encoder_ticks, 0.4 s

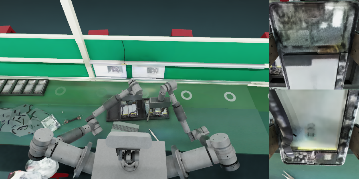R joints 134 -101 -91 -88 20 122 27, 415 -177 68, 0 3 -100, 9 -100 -3, 76. L joints 26 123 -74 -63 -15 111 -64, 470 25 84, 6 2 -100, 10 -99 -1, 75. Camera -165 -30 1217, 56 3 -83, 4 -100 -1
3576,897,1015,1044,2274,3441,2360,76,2339,3444,1210,1330,1876,3313,1324,75

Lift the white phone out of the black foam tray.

3569,907,1019,1037,2278,3448,2354,65,2298,3452,1239,1397,1832,3251,1318,65
